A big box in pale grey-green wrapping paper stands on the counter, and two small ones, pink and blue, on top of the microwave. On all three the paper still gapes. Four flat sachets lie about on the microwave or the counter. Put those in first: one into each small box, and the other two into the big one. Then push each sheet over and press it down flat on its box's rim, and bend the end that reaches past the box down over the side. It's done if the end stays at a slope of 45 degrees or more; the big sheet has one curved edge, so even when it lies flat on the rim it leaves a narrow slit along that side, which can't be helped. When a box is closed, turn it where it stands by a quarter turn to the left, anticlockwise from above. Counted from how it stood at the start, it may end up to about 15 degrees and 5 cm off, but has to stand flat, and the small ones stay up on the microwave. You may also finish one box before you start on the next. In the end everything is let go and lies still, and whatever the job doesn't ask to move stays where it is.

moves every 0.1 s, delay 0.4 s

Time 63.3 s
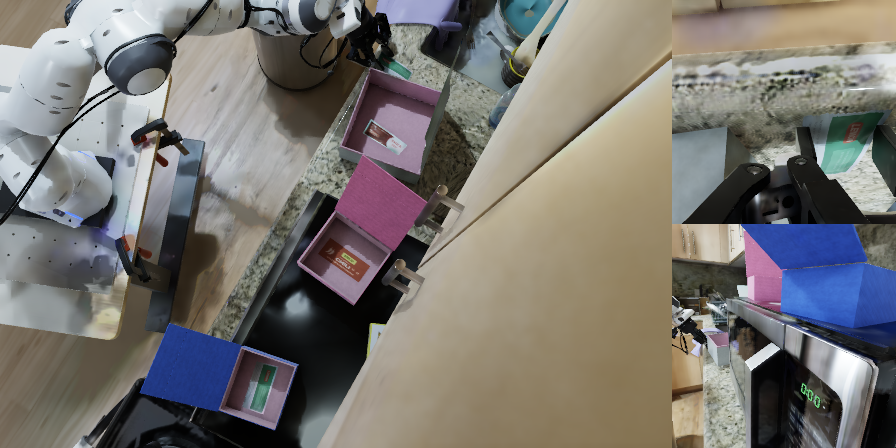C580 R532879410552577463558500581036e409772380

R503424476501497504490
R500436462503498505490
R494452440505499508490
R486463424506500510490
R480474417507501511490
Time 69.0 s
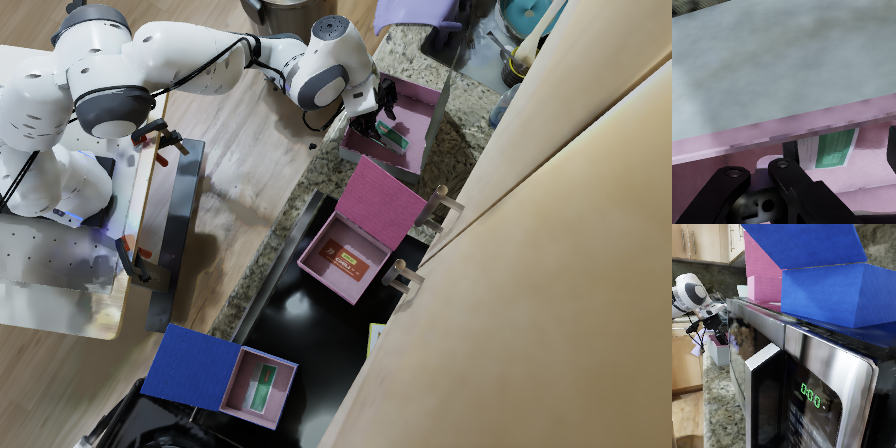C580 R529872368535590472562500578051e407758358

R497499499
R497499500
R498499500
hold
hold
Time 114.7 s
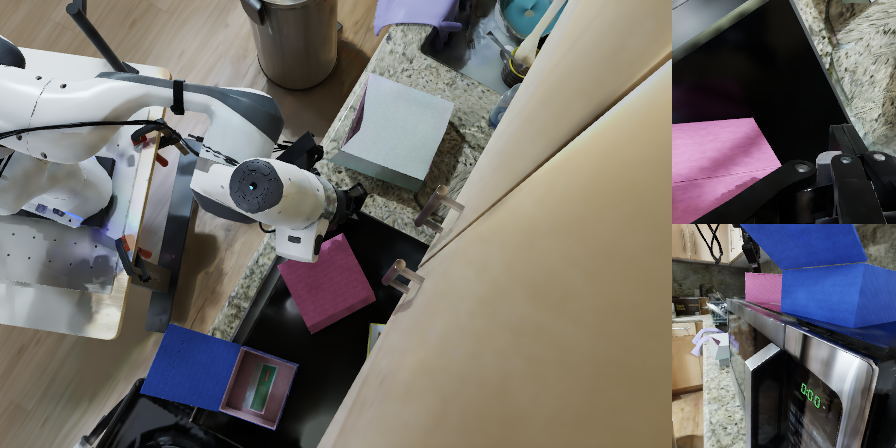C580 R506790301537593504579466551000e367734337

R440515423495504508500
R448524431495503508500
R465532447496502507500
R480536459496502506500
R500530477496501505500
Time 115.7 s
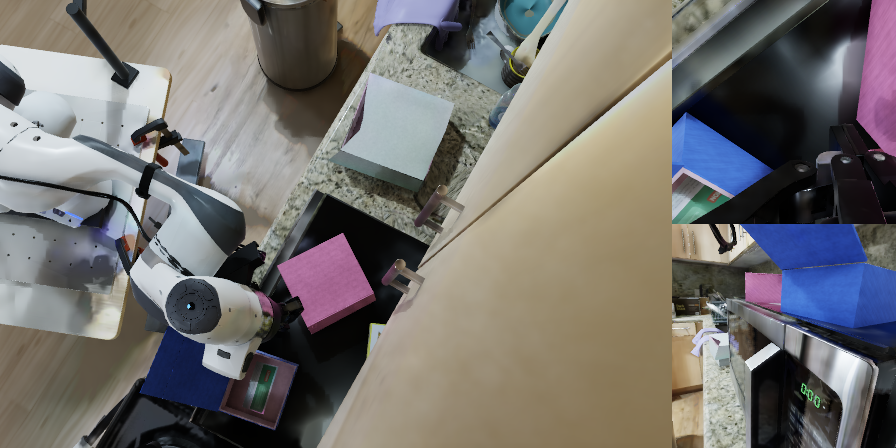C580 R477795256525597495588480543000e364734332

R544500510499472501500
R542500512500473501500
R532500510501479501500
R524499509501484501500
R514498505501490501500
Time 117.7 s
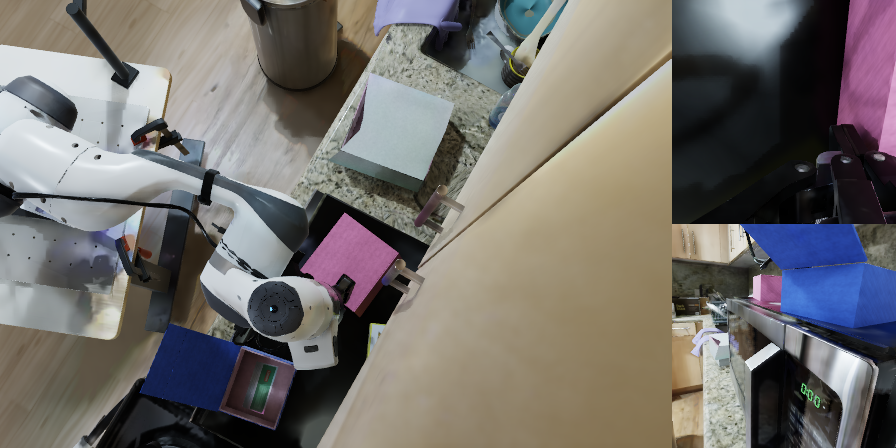C580 R501798263524597503561482577000e382741323

R497497491500501500500
R495494482
R483488478499506501500
R472484478499511501500
R454480488498518502500
R438476499498524503500
R422474512497529504500
R410475521496532504500
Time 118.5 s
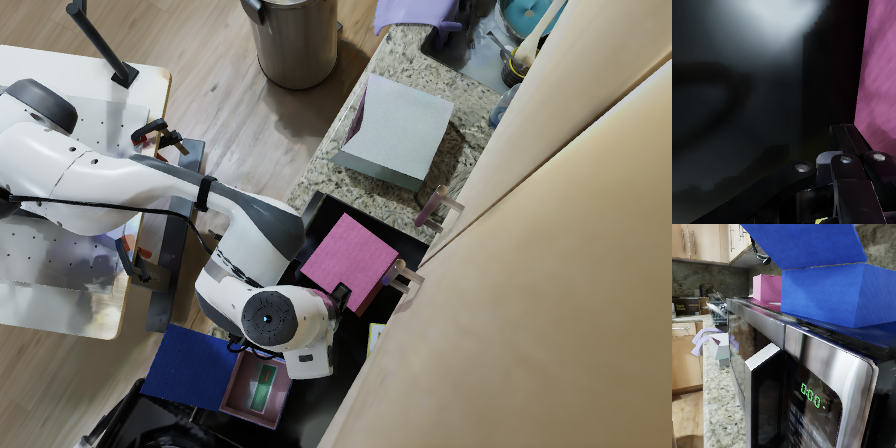C580 R498796259524597503563483576000e380740322

R403478526496533503500
R400483528495533502500
R398487527495533500500
R398491525495533499500
R399494519496534498500
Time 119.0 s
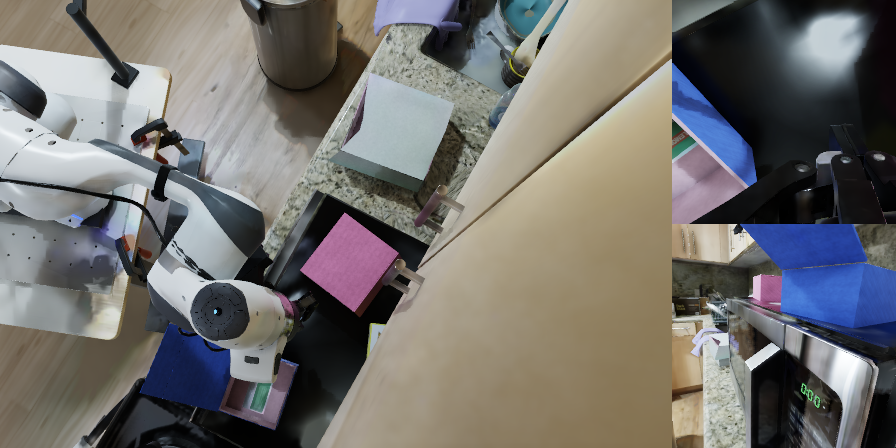C580 R480787257521598496581485556000e368735329

R400496514496534498500
R408500500496534497500
R415504489497533497500
R429507474498531496500
R441509463499530497500
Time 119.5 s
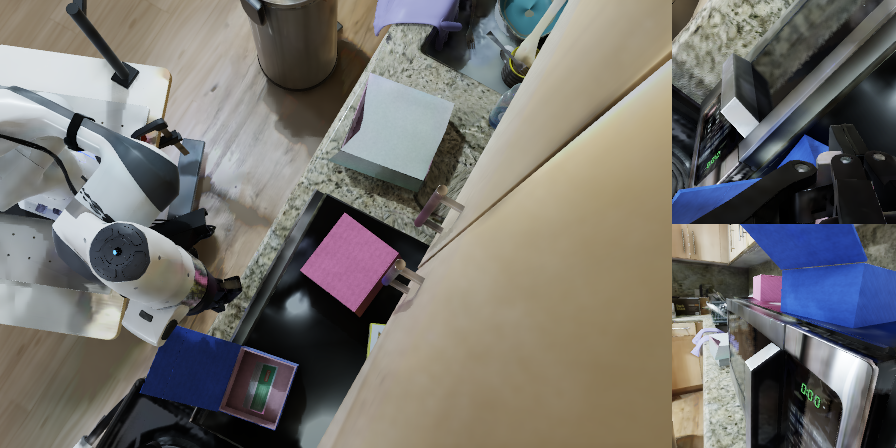C580 R448778265516598486597487523000e345732347

R460508459500526497500
R476507458500523497500
R491505465499518498500
R501503469498514499500
R504501478498509500500
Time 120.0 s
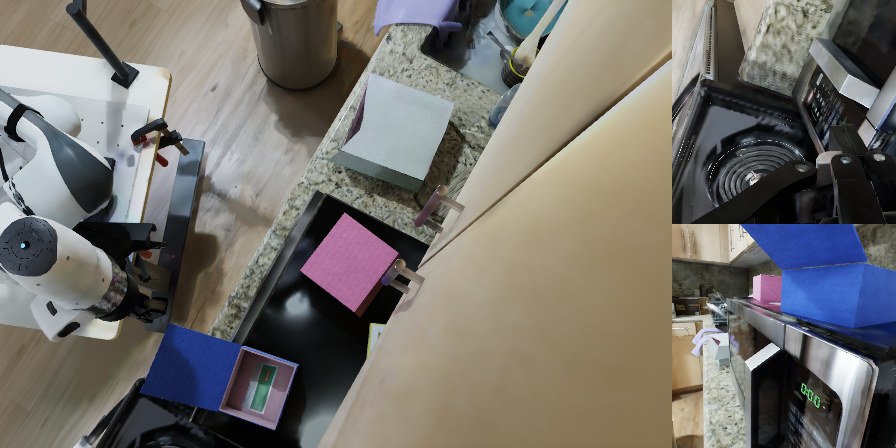C580 R422777259513597479598484487000e333735359

R504500484498507500500
R501499488498505500500
R499499490497505500500
R498499492497504500500
R498499492497504500500
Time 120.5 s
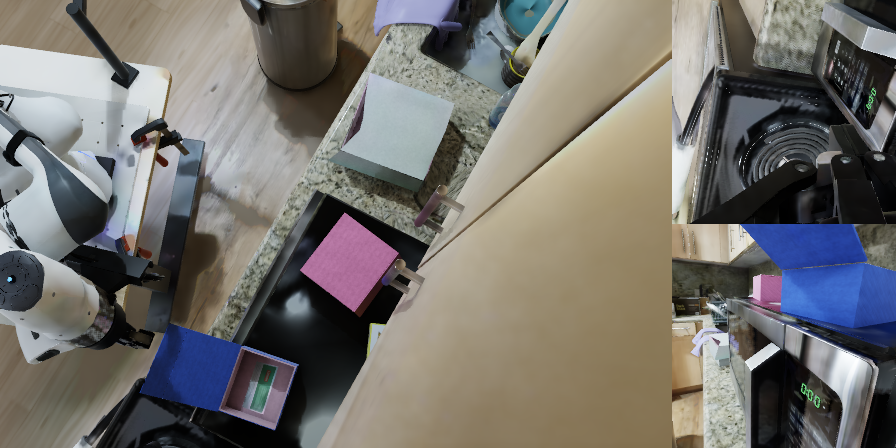C580 R418778250512597479594483472000e336734357

R499500494498503500500
R499500496
R500501498
hold
hold
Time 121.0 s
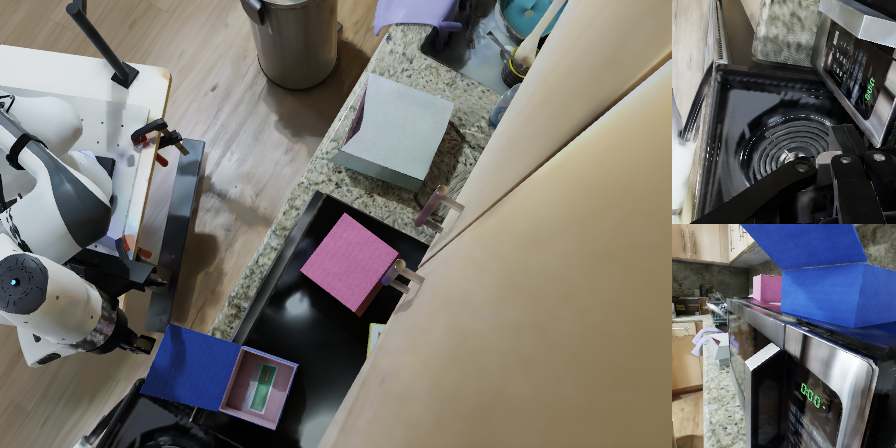C580 R418778248511597478594482469000e337734356

hold
hold
hold
hold
R512497497
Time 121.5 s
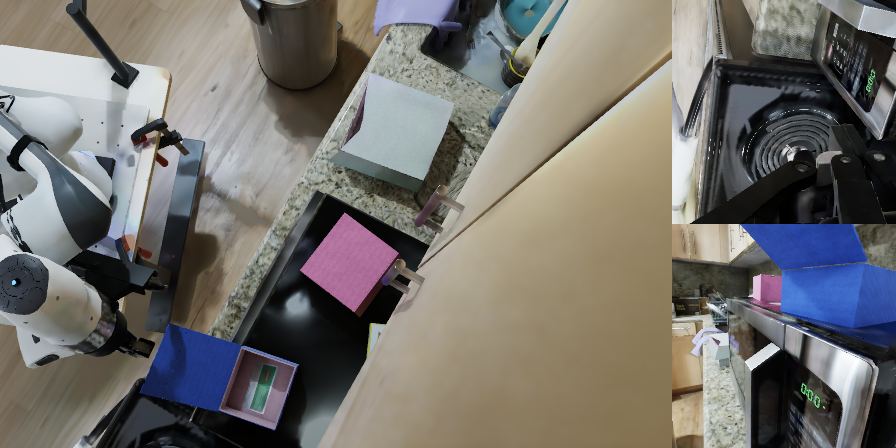C580 R418778247510597477593482468000e337734356

R524494493500501499500
R538482487
R548471483
R556466480
R560466479
R563473477503500502500
R565479476503500502500
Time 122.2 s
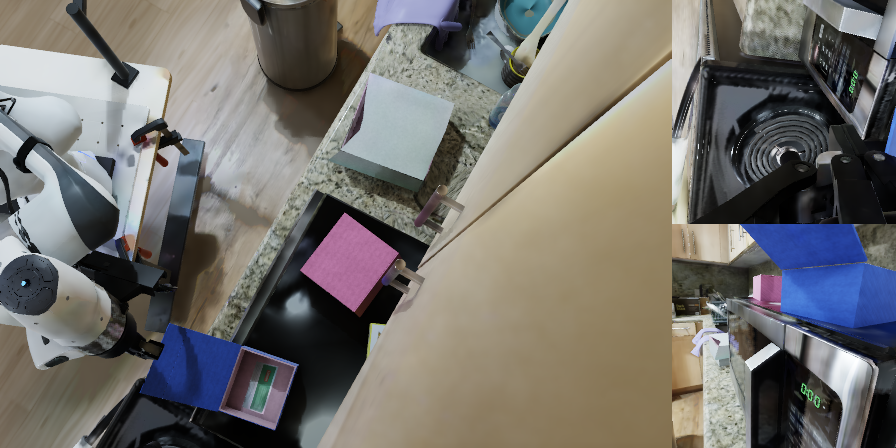C580 R424776246512596475593480468000e340733352

R565491474
R565500472502501501500
R562513473501501501500
R559522474
R555530476499500501500
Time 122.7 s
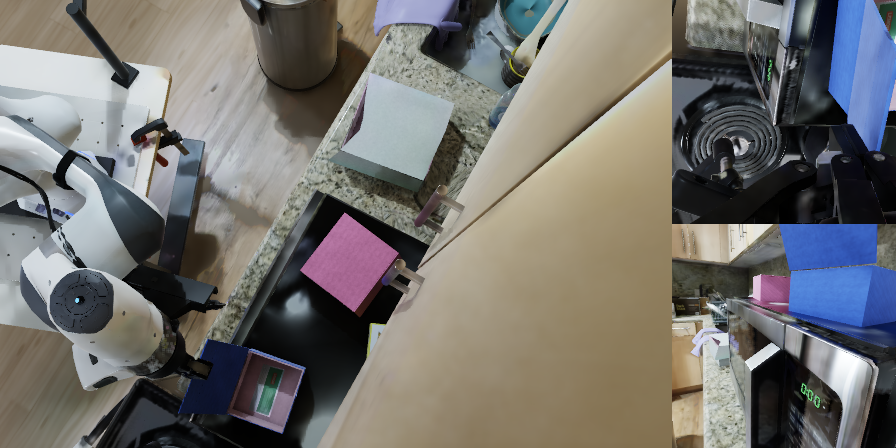C580 R445766238513596474593479468000e354732339

R553535476
R551537477498500499500
R549536478
R540535484
R530535491
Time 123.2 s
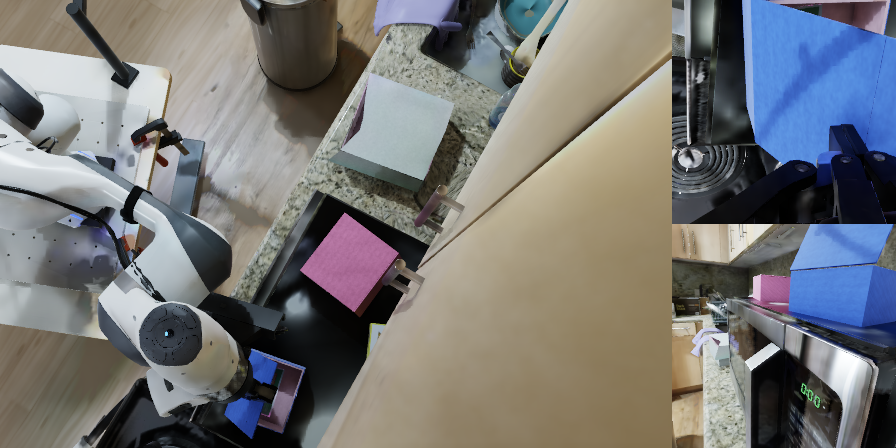C580 R466774229512596474593480468000e370736325

R517533496
R506531500
R495526503
R487522505
R485515506
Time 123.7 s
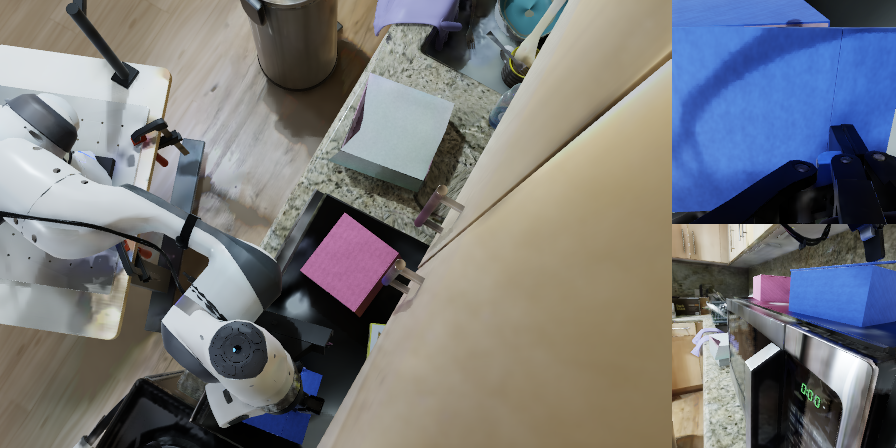C580 R482789223513595472593479469000e380742317

R484508506
R485501505
R486498504
R487498503
R488498503
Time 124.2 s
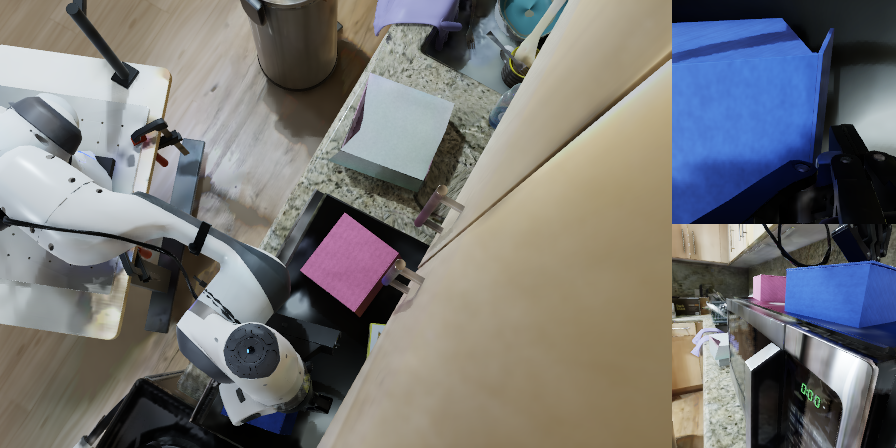C580 R484798223513595472593478469000e381742316

R490499502
R493499502
R497500502
hold
R502501501
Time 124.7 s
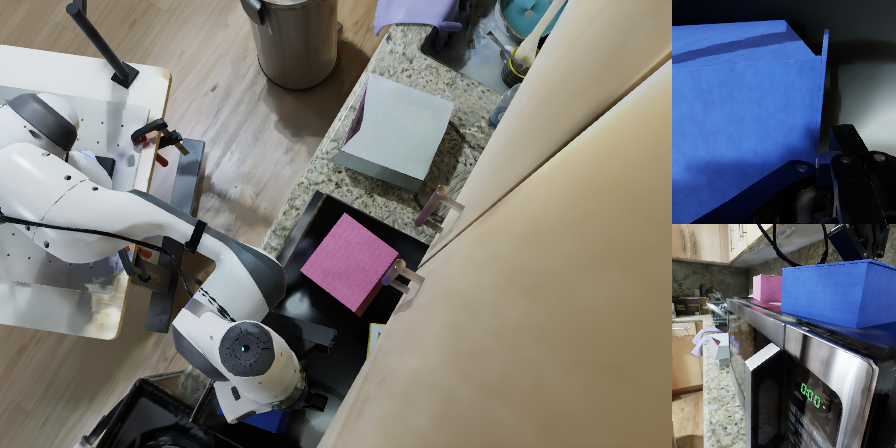C580 R482798223513595472592478469000e380741317

R503501500
R503500499
R502500499
R502500499
R502500498
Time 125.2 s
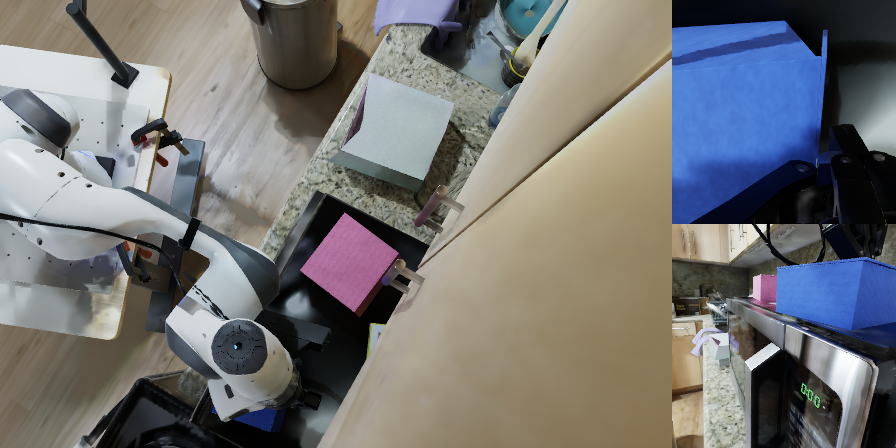C580 R480798224513595472592479468000e378740319

R502500499
R502500499
R502500499
R502500499
R502500499
R502500499
R502500499
R502500499
R502500499
R508495496
R514490494
R509480494502500501500
R500473495505500503500
R478470500508500505500
R460469503510499505500
R435477509511498506500
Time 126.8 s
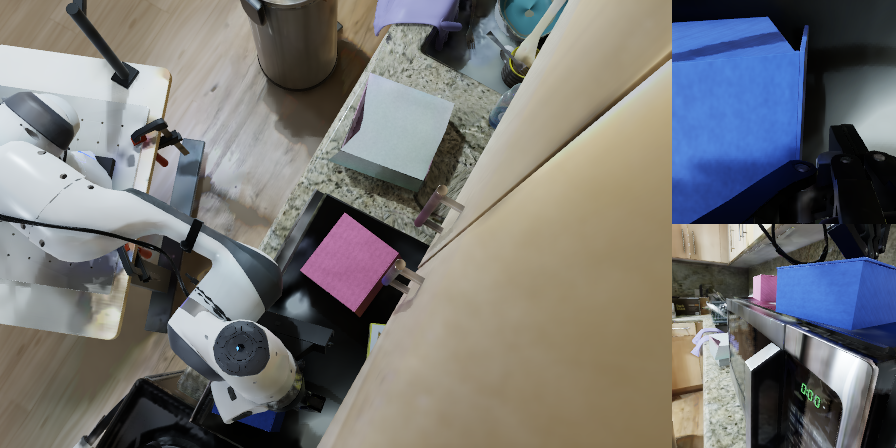C580 R482797223514595472592477469000e379741318

R416484514512498506500
R406496520513498507500
R402506526513498506500
R415520526512498506500
R428530525511498505500
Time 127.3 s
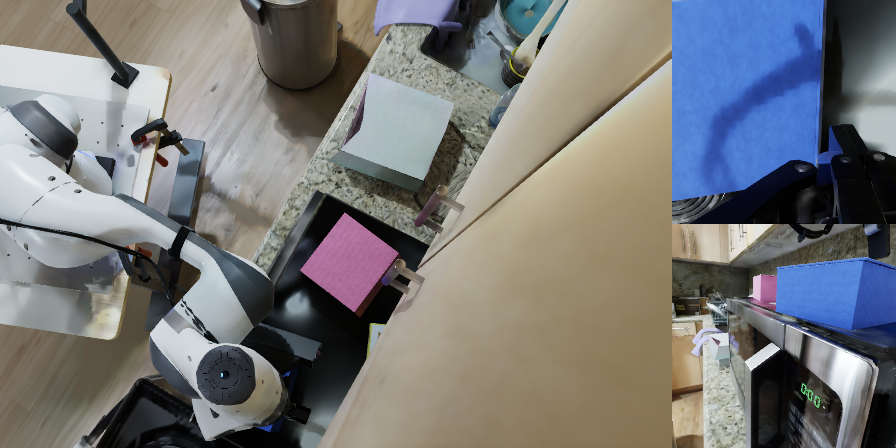C580 R472788222509598480592484465000e378742316

R452536520510497504500
R472537514509497503500
R495528507507496502500
R512518500504496501500
R523509491502489500500
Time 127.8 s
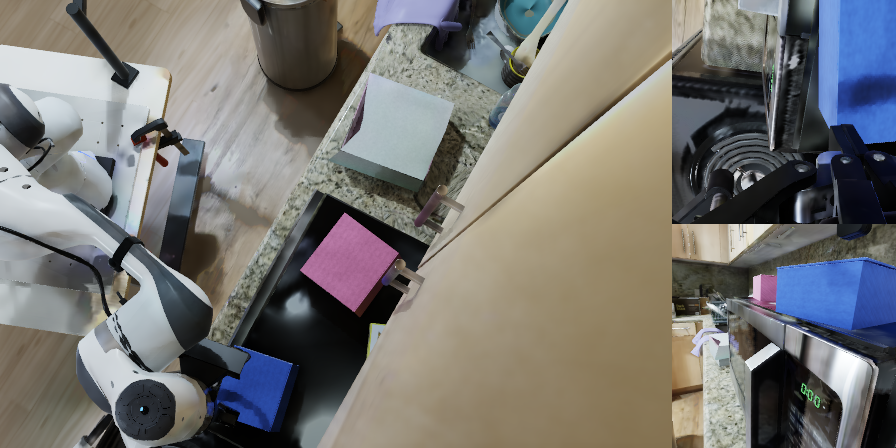C580 R444790225502600493593495463000e368736321

R529503484501481500500
R536500479501473500500
R541499477501468501500
R540499480502469501500
R538499484502471501500
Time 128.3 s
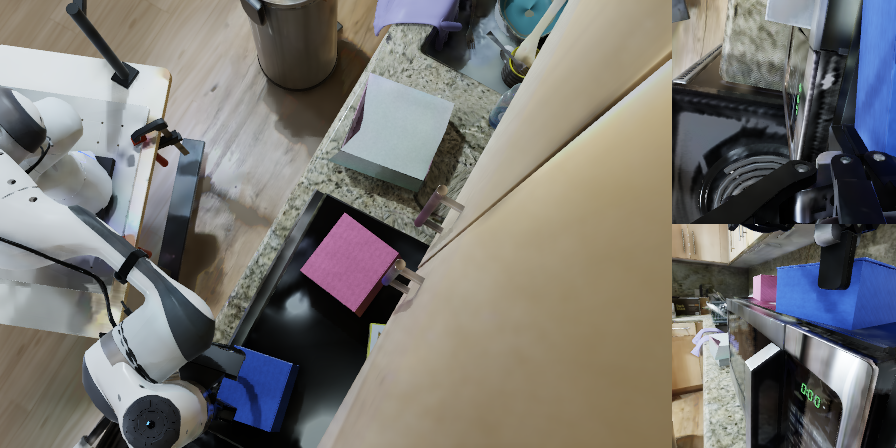C580 R444799225500600499595500468000e369737319

R529499489502477502500
R522498493502482502500
R513497497502488502500
R506496499501492501500
R502496501501495501500
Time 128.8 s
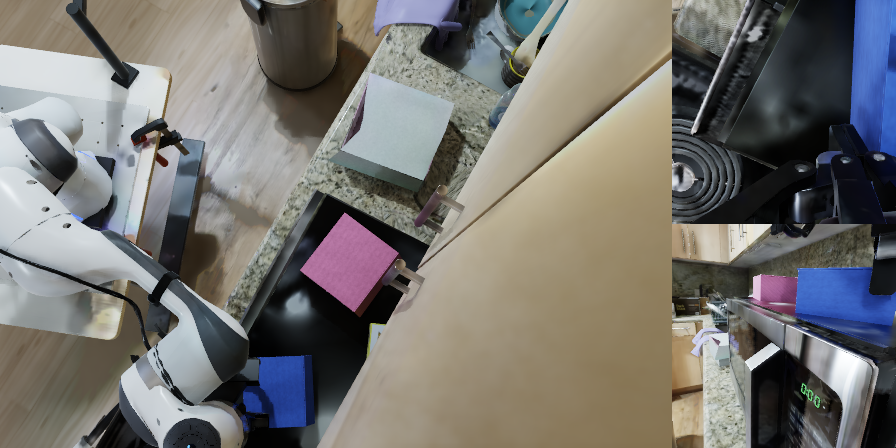C580 R457799218501600499600499502000e378744310

R499496503501497501500
R498497504501497502500
R498498505501497502500
R498499504
R499499502
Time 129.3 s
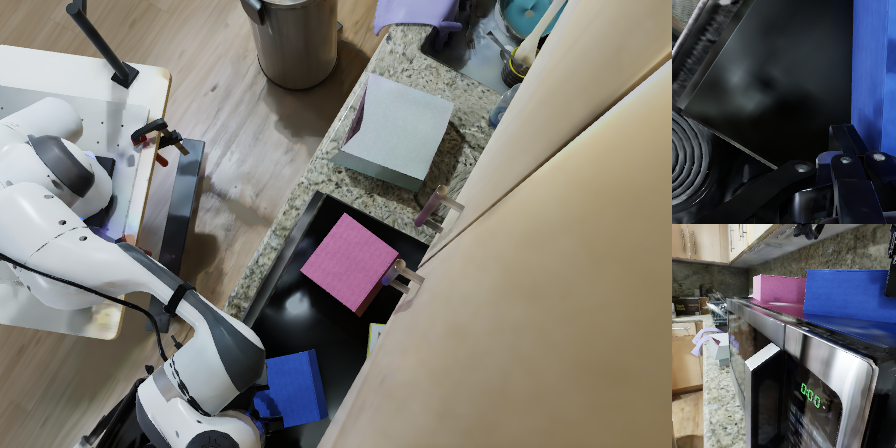C580 R462800215501600499599499512000e383749305

hold
hold
hold
hold
hold
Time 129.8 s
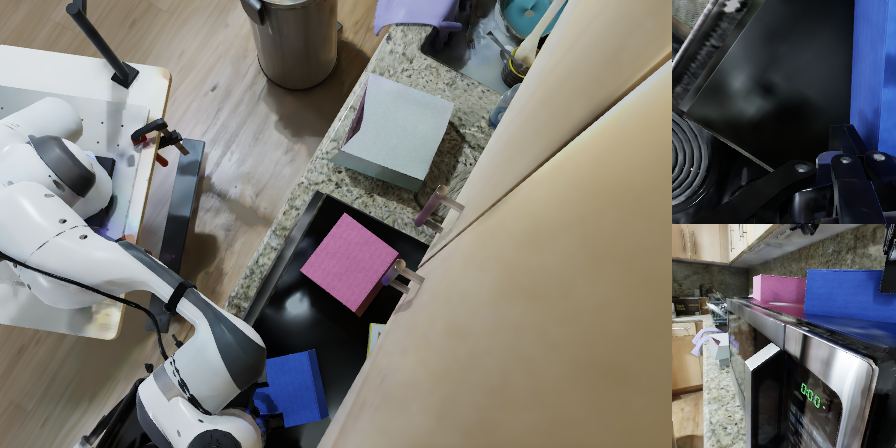C580 R462799216500600500599500515000e383749305

hold
hold
R494498492
R488496485500500499500
R492495475499500495500
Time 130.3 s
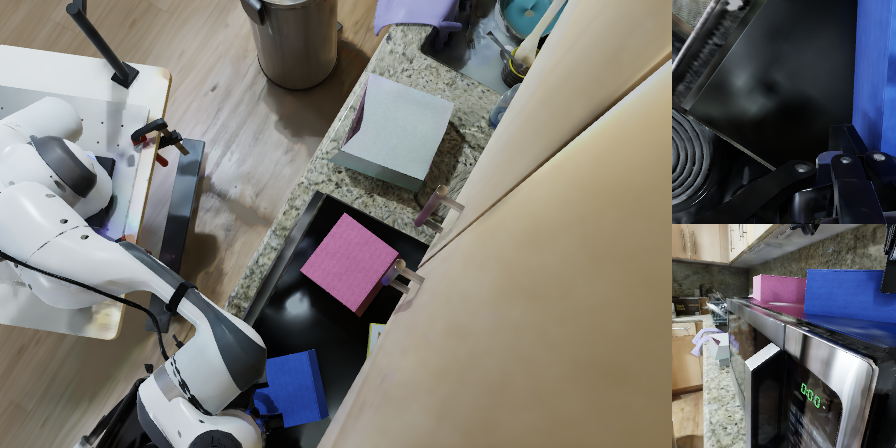C580 R461799216500600500599500515000e383749304

R499495469498499492500
R521497469497498486500
R540499470496498483500
R561501479495497480500
R574502487494497478500
R574502498495497479500
R567501507496497481500
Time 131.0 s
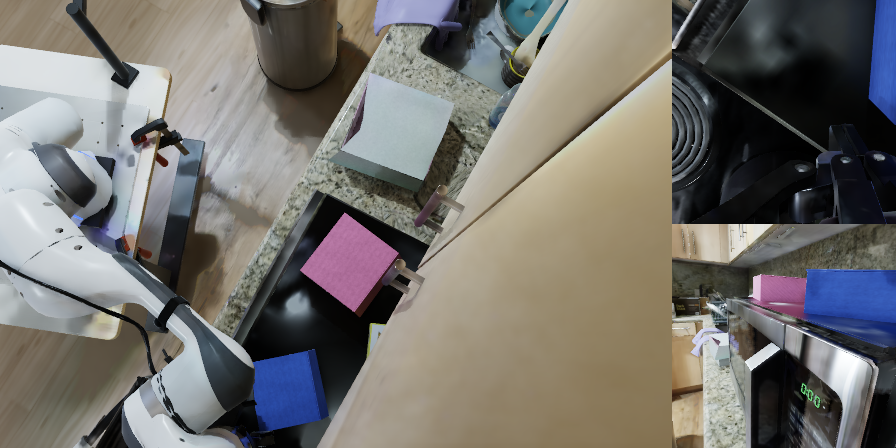C580 R461797208506600498598494516000e383750302

R549499517497498486500
R533499524498499489500
R516499531499497493500
R503499537500496495500
R497497542501488497500
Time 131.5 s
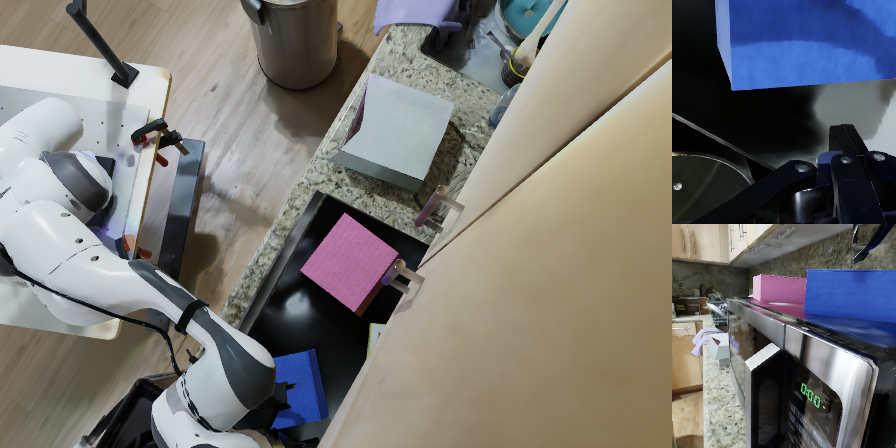C580 R485798205529595492594473522000e387754300

R496496545501480498500
R495497548500474498500
R493499550501470499500
R490501547501472499500
R488500542502475499500
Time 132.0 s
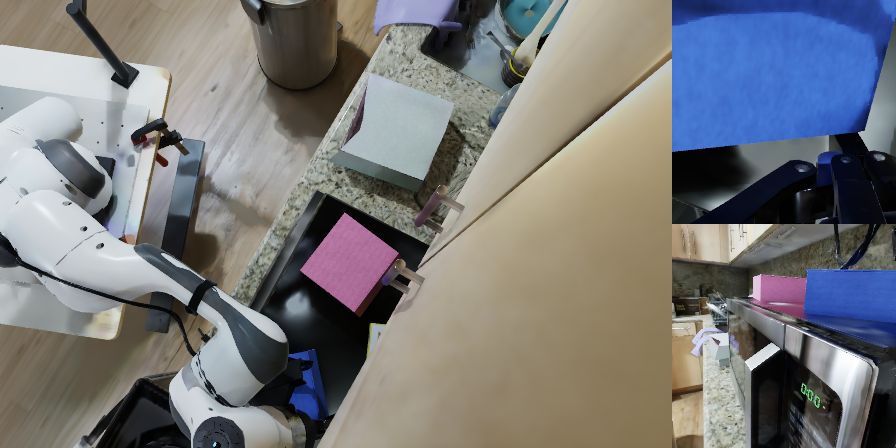C580 R493798214536593493590468530000e386751304

R487500534502481499500
R487499528502485499500
R489499520501491499500
R490499515501495499500
R491499511
